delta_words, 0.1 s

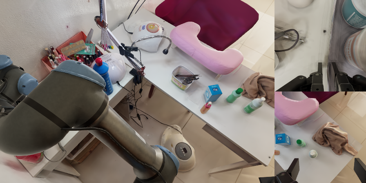R 648 456 358, -2 89 45, 100 -1 7, 88. L -564 844 359, -13 96 -24, -88 0 47, 17. Camera 867, 0 87 49, 100 0 0

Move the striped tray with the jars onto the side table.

R open 1 L right 0 tipaway 0 close 17
